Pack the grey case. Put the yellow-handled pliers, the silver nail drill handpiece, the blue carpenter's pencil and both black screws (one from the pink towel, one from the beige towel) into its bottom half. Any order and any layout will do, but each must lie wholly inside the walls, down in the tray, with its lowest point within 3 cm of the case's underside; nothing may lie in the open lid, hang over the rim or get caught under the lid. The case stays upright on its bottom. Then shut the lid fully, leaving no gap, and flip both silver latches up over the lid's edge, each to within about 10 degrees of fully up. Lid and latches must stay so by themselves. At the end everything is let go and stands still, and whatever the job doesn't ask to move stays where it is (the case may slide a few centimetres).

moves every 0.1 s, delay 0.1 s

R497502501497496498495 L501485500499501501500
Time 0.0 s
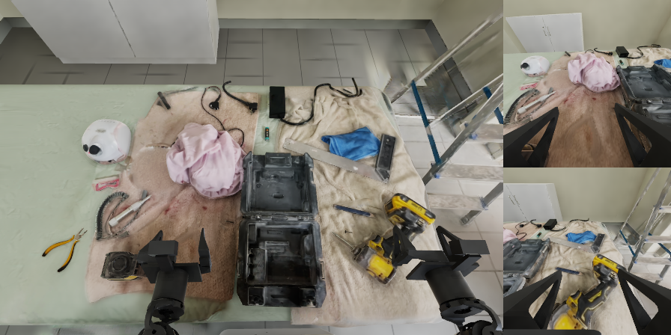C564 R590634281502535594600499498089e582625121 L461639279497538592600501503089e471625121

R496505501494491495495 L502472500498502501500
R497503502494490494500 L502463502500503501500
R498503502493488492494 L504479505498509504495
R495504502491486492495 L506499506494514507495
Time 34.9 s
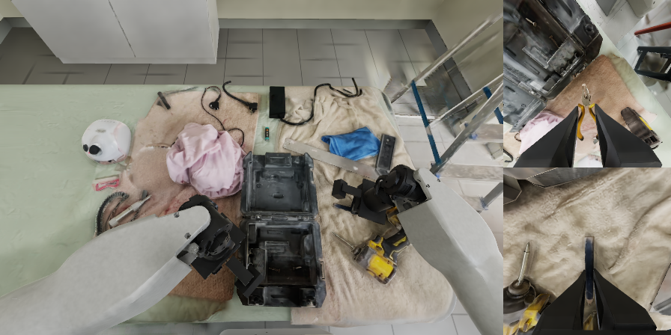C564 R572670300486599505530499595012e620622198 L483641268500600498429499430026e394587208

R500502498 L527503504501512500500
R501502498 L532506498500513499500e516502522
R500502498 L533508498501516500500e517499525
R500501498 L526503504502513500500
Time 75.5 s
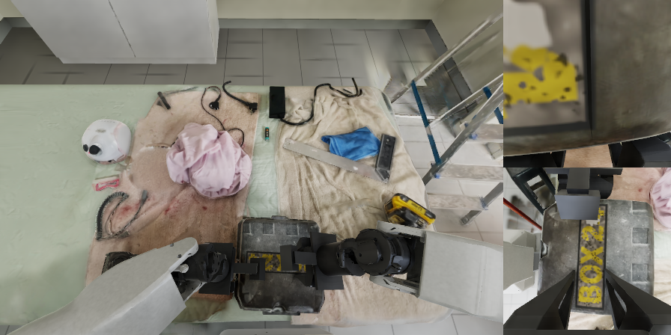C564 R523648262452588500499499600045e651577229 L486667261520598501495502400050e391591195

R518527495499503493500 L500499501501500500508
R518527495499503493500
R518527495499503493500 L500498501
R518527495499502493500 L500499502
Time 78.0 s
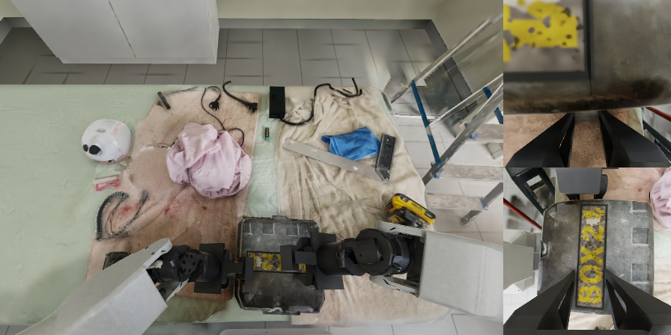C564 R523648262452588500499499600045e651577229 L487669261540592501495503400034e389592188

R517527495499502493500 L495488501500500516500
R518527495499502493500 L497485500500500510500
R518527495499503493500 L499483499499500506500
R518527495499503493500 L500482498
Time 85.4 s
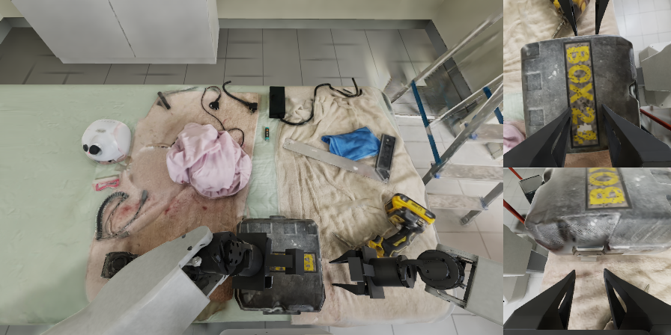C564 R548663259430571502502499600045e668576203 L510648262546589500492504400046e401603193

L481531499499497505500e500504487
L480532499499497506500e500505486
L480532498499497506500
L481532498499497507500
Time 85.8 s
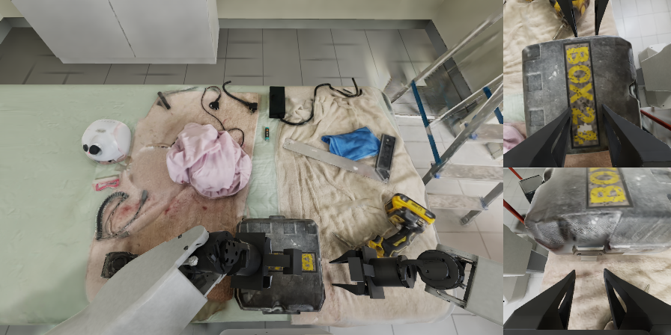C564 R548663259430571502502500600045e668576203 L509647262548588500491505400046e401604192

L481532498498496507500
L481532498498496507500
L481532498498496508500
L481532498498496507500
L481532498498496507500
L481532498498496508500
R496506501499500498509 L481532498498496508500
R491511501498500495508 L481532498498496507500
R486511501498500497505 L481532498498496507500
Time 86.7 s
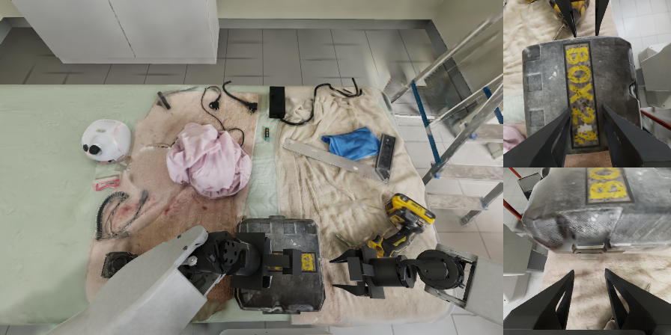C564 R548664259431573502503501600050e667576204 L509647262548588500491505400046e401604191

R484509500 L481532498498496508500
R489507502 L481532498499496508500
R493505502 L481532498499496507500
R494504501 L481532498498496507500
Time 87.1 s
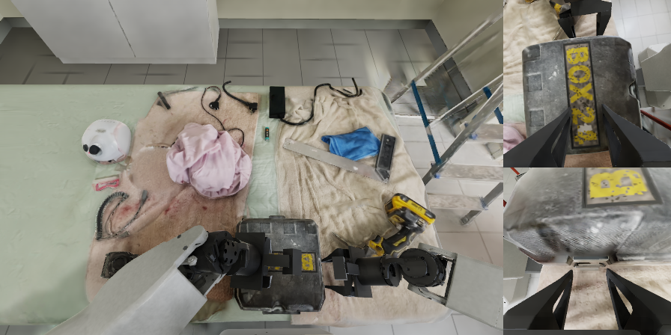C564 R543667259432574500503502600053e664580207 L509647262548588500491505400046e401604191

R494504500 L481532498498496508500
R495502500 L481532498499496508500
R497501500 L481532498499496508500
R500501501500500500477 L481532498498496507500
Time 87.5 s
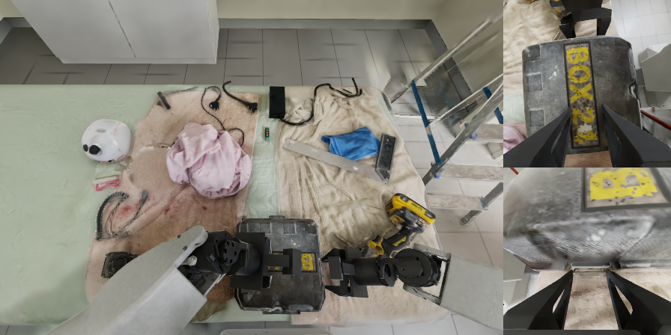C564 R541668259432574500503502600053e663581208 L509647262548588500491505400046e401604191

R500501501500500500477 L481532498498496507500
R500501501500500500489 L481532498499496508500
L481532498499496508500
L481532498498496508500
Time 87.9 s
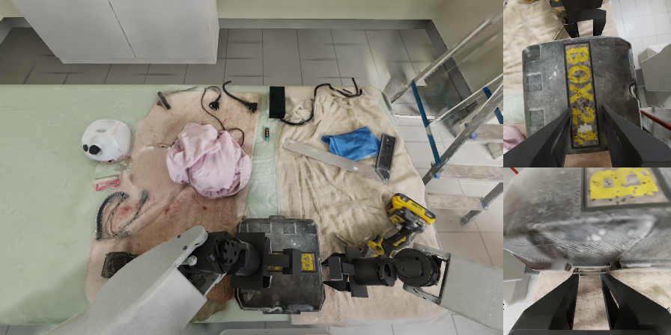C564 R541668259432574500502502600034e663581208 L509647262548588500491505400046e401604191

L481532498498496508500
R503500501500500492506 L481532498499496507500
R506499500500500484500 L481532498499496507500
R506499499500499480500 L480532499499496508500
R506498500500499480500e491503513 L480532499499496508500
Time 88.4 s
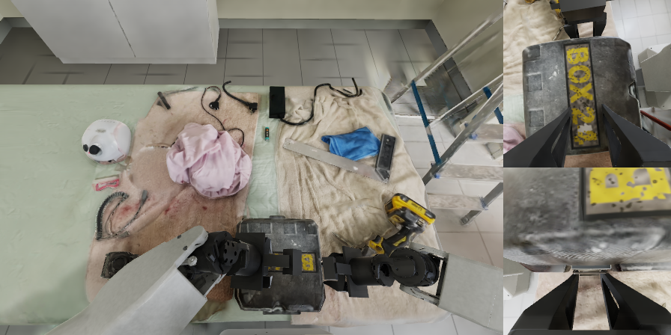C564 R543668259443582500503502600034e661581211 L510647262549587500491505400046e402604191

R506496501500499480500e489504514 L480532499499496508500
R507497499499500480500 L480532499499496508500
R505495499499500481500 L480532499499496508500
R507493500499499481500 L480532499499496508500
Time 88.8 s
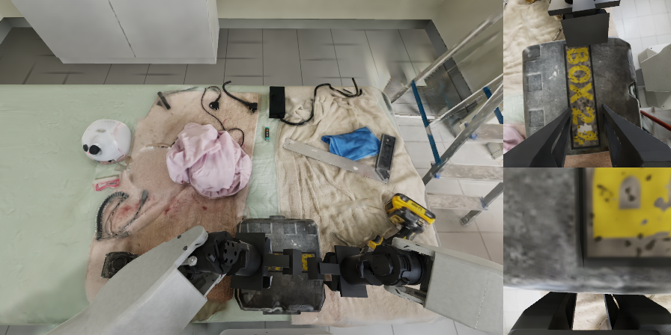C564 R545668259469595499502501600034e657581217 L510647262549587500491505400046e402604191

R505492500500499488508 L480532499499496508500
R506491500500499492500e492456545 L480532499499496508500
R507491502500500493500e494464534 L480532499499496508500
R508491503500500494500e496472524 L480532499499496508500
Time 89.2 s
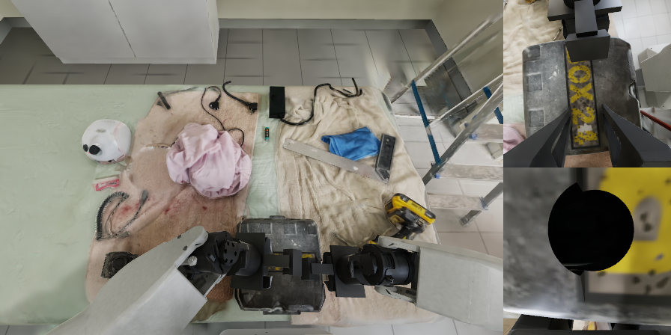C564 R546667259480598500502501600034e653575227 L510647262549587500491505400046e402604191

R505492502500500496528e498482514 L480532499499496508500
R504493501499500498527 L480532499499496508500
R500497500500500500516 L480532499499496508500
L480532499499496508500
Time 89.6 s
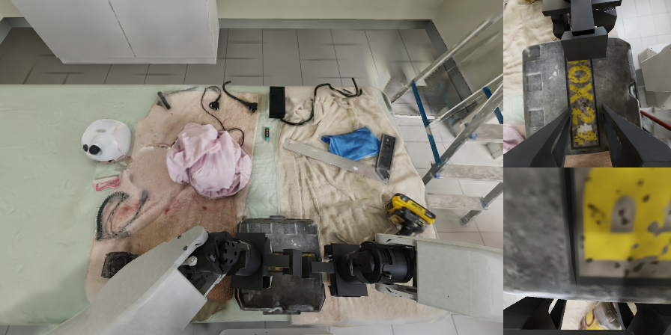C564 R547665259484599499502501600060e652569233 L510647262549587500491505400046e402604191

R500499498 L480532499499496508500
R500498499 L480532499499496508500
L480532499499496508500
R497501501500500509500 L480532499499496508500
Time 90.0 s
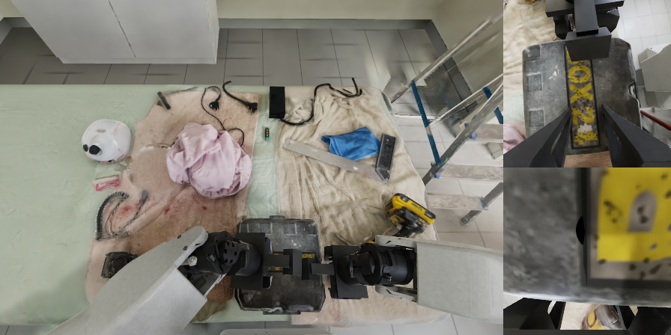C564 R547666258484599499502501600060e653569232 L510647262549587500491505400046e402604191

R495504501500500517500 L480532499499496508500
R500507500500501519500e522519459 L480532499499496508500
R500509498500502519500e520525455 L480532499499496508500
R497512494500501522500e518526454 L480532498499497508500
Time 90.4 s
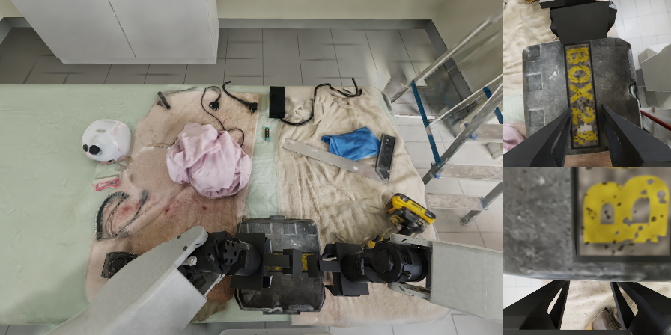C564 R544665260465594500502500600060e657571226 L510647262548587500492505400046e402604191

R497514490499501525500e516524454 L480532498499496508500
R496514489499500526500e513521458 L480532499499496508500
R497512490498500525500e510519463 L480532499499496508500
R499510490498500517470e506512476 L480532499499496508500
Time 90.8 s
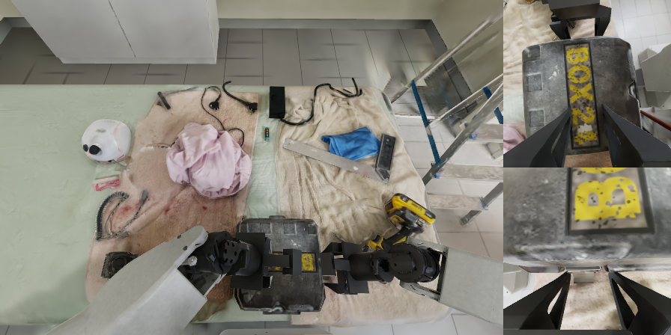C564 R542666261441581502503500600060e662577214 L510647262548587500491505400046e402604191

R501508491498500507470 L480532498499496508500
R501505494499500501483 L480532499499496508500
L480532499498496508500
L480532499498496508500
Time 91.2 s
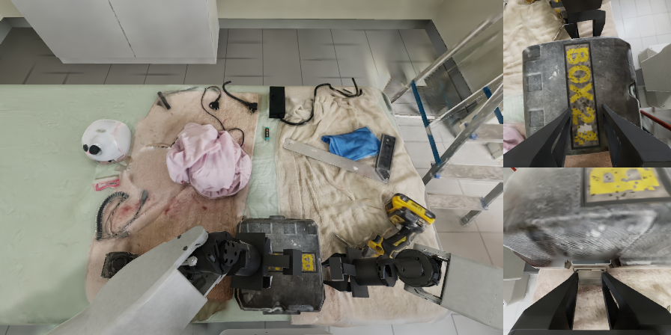C564 R542669259433574500502502600034e663580209 L510647262548587500491505400046e402604191

L480532499499496508500
R503500500500500492507 L480532499499496508500
R506499500500500484500 L480532499499496508500
R507497500499500480500 L480532499498496508500
R505496500499499481500e491504511 L480532499498496508500
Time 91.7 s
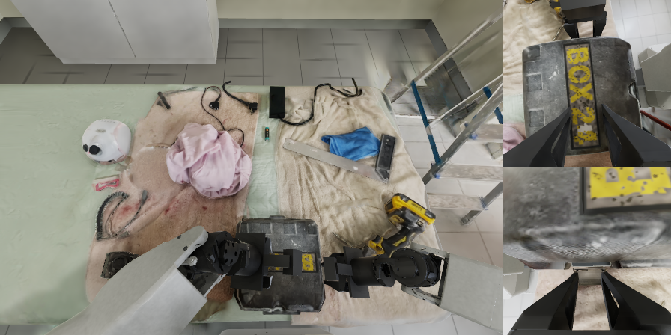C564 R543668259444583501503501600034e662580211 L510647262548588500491505400046e402604191

R504494500499499481500e489506513 L480532499499496508500
R505495499500500481500 L481532498499496507500
R505492500500500482500 L481532498499496507500
R504489500499499482500 L481532498499496507500
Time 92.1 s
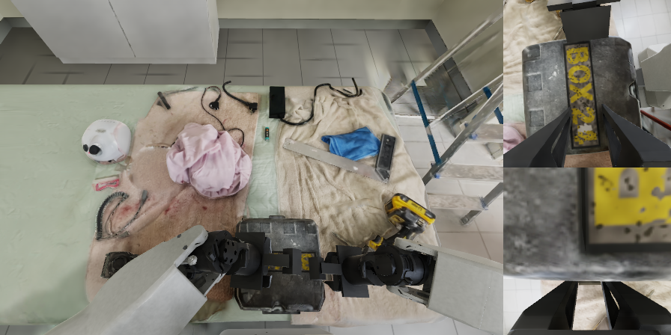C564 R545667259468595500503501600034e657580218 L509647262548588500492504400046e402604191

R504487500499499488500 L481532498499497508500
R505483502499499490500e489447552 L481532498499497508500
R504479502499500492500e491449545 L481532498499496507500
R503475502499500494500e494455535 L481532498499496507500
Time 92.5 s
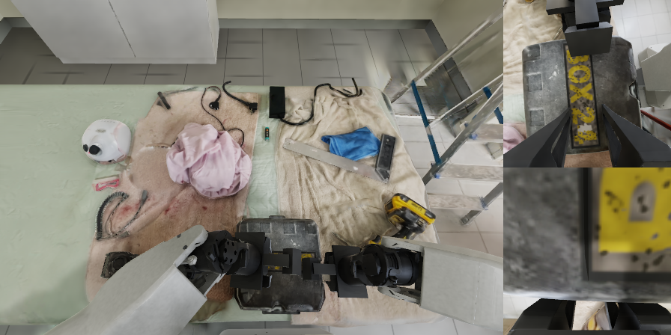C564 R546666258479598500502501600034e654574227 L509647262548588500491505400046e402604191

R501473502500499495500e496463526 L481532498499496508500
R497473504e498472519 L481532498499496508500
R494479506501500499508e498483511 L475541499498495510500e497500491
R493487505 L478534499499496508500
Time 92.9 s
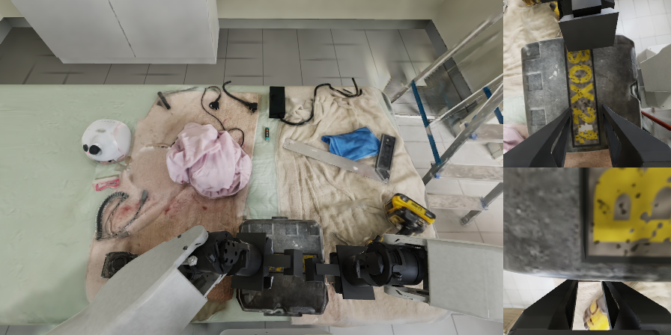C564 R548660257484599497503503600034e654564234 L510646262549587499491504401046e402604191

R493492503 L470548500498494512500e496500489
R494495502 L477536498497495509500
R494495502501499499514 L468545498497494512500e496500489
R495496501501499499513 L475532499498496508500
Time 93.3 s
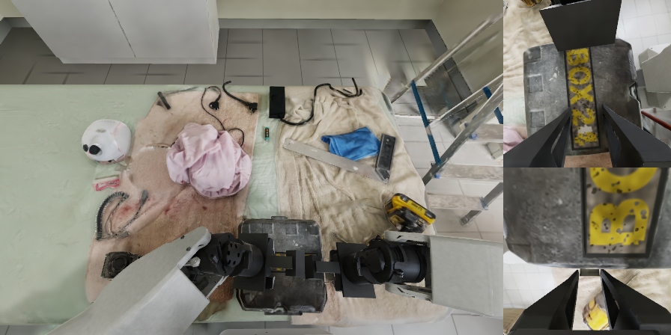C564 R547658258484599498503503600037e653563235 L511647262549587500491505401046e402604192

R496497501501500499508 L476532499498496509500
L476532499498496509500
L475532499498496509500
L475532499498496509500
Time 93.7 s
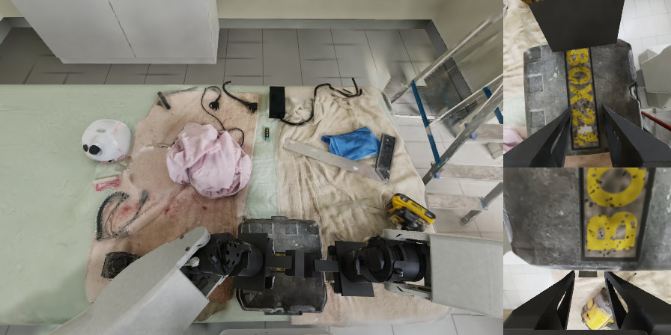C564 R546657259483599498502502600047e654562235 L511647262549587500491505401046e402605191

R507502499500500506500 L476532499498496509500
R516505499501501514500 L476532499498496509500
R522512499500502518500e535510450 L476532499498496509500
R523519497499503518500e530517449 L475532499498496509500
R513524494499502520462e522521453 L475532499498496509500
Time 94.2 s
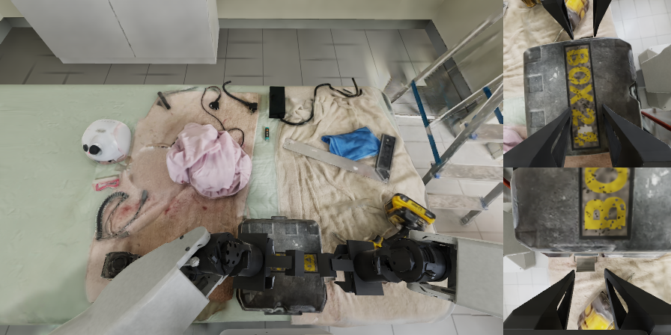C564 R549658260464593500501501600047e661563226 L511647262549587500491505401046e402605191

R509525493499502521462e516521458 L476532499498496509500
R502519498501502515476e508520470 L476532499498496509500
R496516499500502508476e500521481 L476532499498496509500
R495507499500502502476 L476532499498496509500
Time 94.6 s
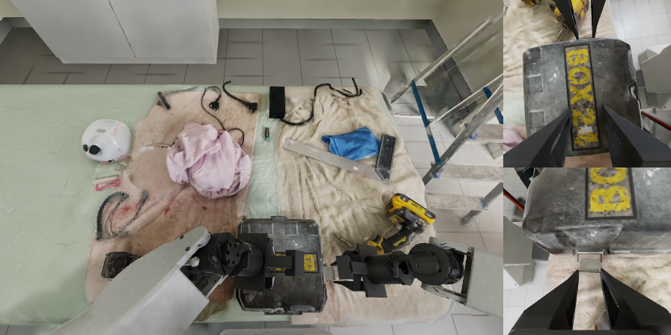C564 R549661259443582499501502600034e666569213 L511647262549587500491505401046e402604191

R496497498 L476532499498495508500
R494490499 L471540499497494510500e495499491
R492487499e499509493 L477532498497496508500
R489488499e498512493 L478532498497496508500
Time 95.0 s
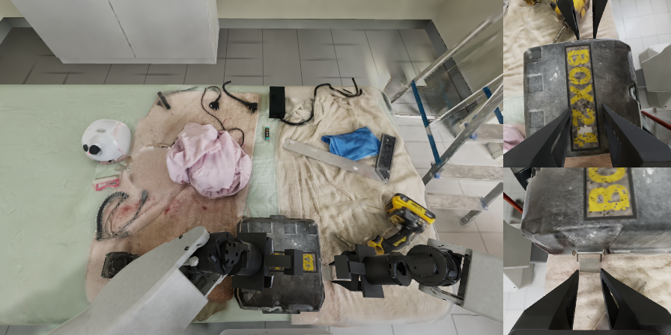C564 R548661259444583500503502600034e666572211 L510647263549587501491506401046e402604191

R487490500 L479532496498496508500
R485491499501499503490 L480532496498496508500
R485491500501499504490 L480532496498496508500
R483490500501499504490 L480532496498496508500
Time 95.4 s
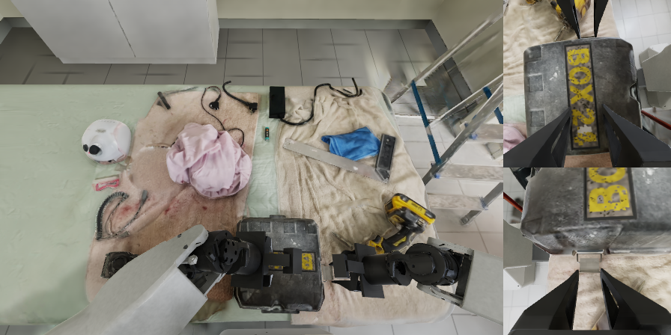C564 R548660259446584500504503600034e666574210 L510647263549587500491505401046e402604191

R480489500501499504490 L480532496498496508500
R477488500501499504490 L480532496498496508500
R477488500501499505490e493510503 L480532496498496508500
R477489500501499506490e494509502 L480532496498496508500
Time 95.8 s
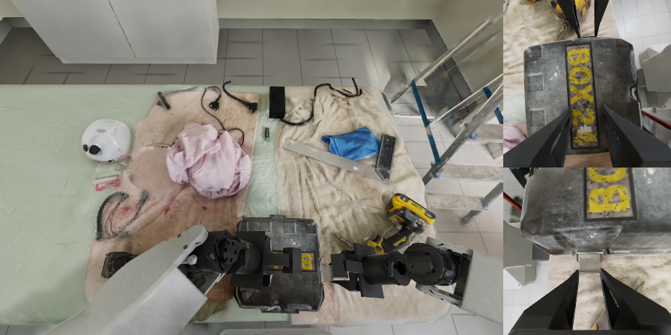C564 R547660259448585500504503600034e665575210 L509647263548588501492505401046e402604191

R478489500501498507490 L481532495498497508500
R480489499501498506490 L478539494497496509500e497500491
R481489500501498506490 L482532495497496507500
R481489500501498506490 L482532495497496507500
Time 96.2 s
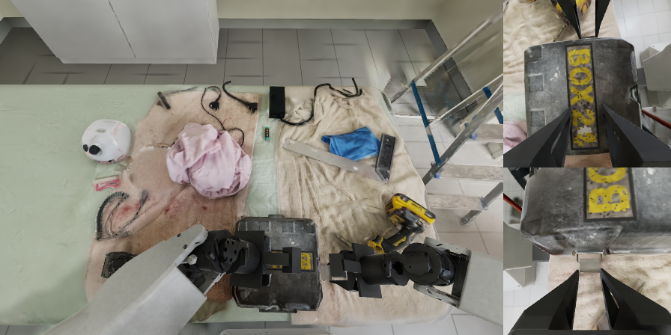C564 R546660259447585500505503600034e665576210 L509647263548588501492506401046e401604192

R481489500501498506490 L482532495497497507500
R481489500501498506490 L482532494497497507500
R481489499501498506490 L482532495498496507500
R485491500502498505507 L482532495498496507500
R489494500502499505500 L482532494497497507500
R492495500502499505500 L482532495497497507500
R494497501502500504500 L482532495497497507500
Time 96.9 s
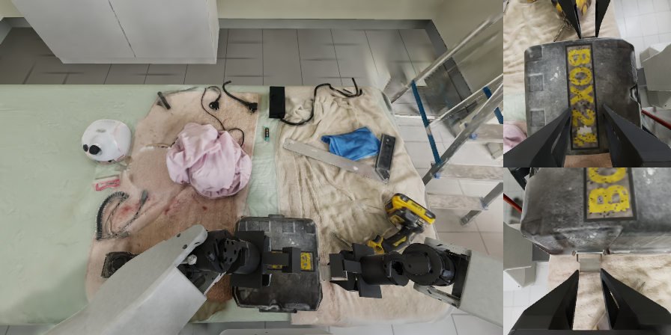C564 R546660259447585500505503600034e665576209 L509647263548588501492506401046e401604191

R496498501501500503500 L482532495497497507500
R498499501501500503500 L482532495498497507500
R500500501 L482532495498497507500
R500501501502501502522 L482532495497497507500
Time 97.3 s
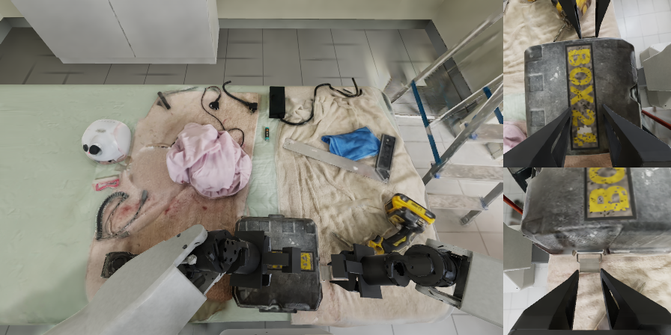C564 R546660259445583501505502600034e665576209 L509647263548588501492506401046e401604191

R500502501501501503522 L482532495497497507500
R501502499500500502513 L482532495498497507500
R502503497 L482532495498497507500
R503502499 L482532495497497507500
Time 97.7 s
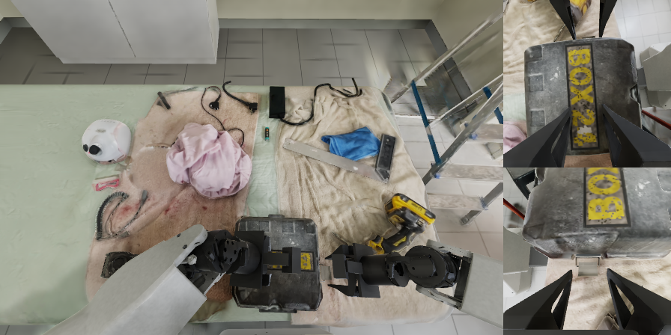C564 R545660259441581503504500600055e665576208 L509647263548588501492506401046e401604191

R502502499 L482532494497497507500
R502502499 L482532495497497507500
R502502500 L482532495498497507500
R502501500 L482532495497497507500
L482532495497497507500
L482532495498497507500
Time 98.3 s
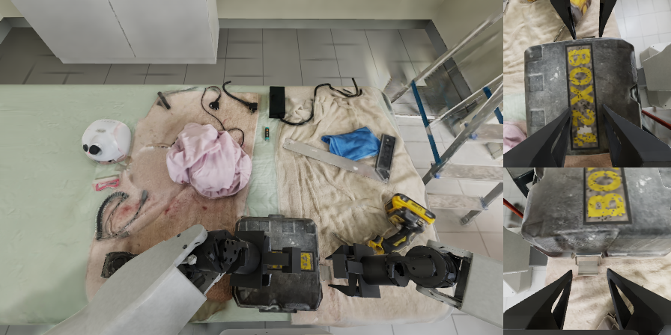C564 R546660259442581503505500600055e666576208 L509647263548588501492506401046e401604191

L482532495498497507500
L482532494497497507500
R497505499500500505500 L482532495497497507500
R494511499500501509500 L482532495498497507500
R496513498499501508500 L482532495498497507500
R497511498499500505500 L482532495497497507500
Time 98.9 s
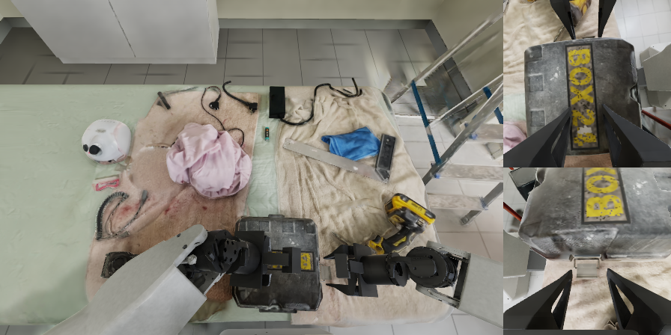C564 R545662260435576503505500600055e666577207 L509647263548588501492506401046e401604191

R497504500500500503475 L482532495497497507500
R497501500500500501475 L482532495497497507500
R497499500500500501487 L482532495498497507500
R497499500 L482532495498497507500
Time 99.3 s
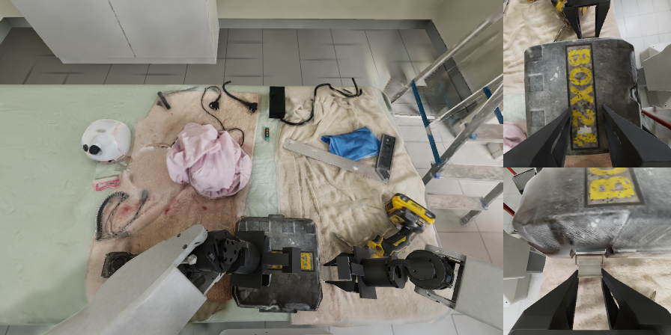C564 R545665259433574502505501600034e665578206 L509647263548588501492506401046e401604191

R497499500 L482532495497496507500
R497499500 L482532495497496507500
R497499500500500500506 L482532495498497507500
R497499500 L482532495498497507500
R498498501499500492500 L482532495497497507500
R499497501499500485500 L482532495497496507500
R499496502500499481500 L482532495498496507500
R498495502500499481500 L482532495498497507500
